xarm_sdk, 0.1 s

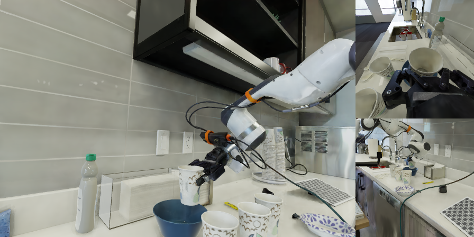R 671 83 154, 12 87 -49, 99 -15 -2, 80. Camera 237 531 316, 75 -65 7, -66 -75 6
arm.set_servo_cartesian([671.4, 83.5, 153.9, -177.1, -60.9, 79.0])
arm.set_gripper_position(771)

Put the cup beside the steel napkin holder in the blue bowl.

arm.set_servo_cartesian([670.5, 118.2, 133.9, -177.5, -60.9, 77.9])
